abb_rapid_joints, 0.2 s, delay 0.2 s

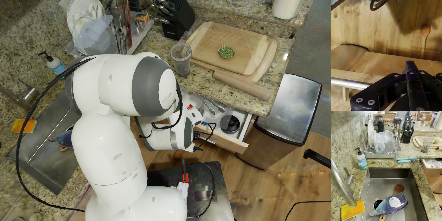R joints -6 25 -20 -160 -15 186 19, 309 -173 47, -2 -12 -99, 48 87 -12, 0. Camera -30 -154 983, 49 7 -87, -12 -98 -15
MoveAbsJ [-6.2,24.7,-20.1,-160.1,-15.4,185.8,18.8], vmax, fine, tool0;
g_MoveTo 0.0;

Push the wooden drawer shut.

MoveAbsJ [-10.3,25.6,-17.7,-156.6,-15.6,184.4,18.4], vmax, fine, tool0;
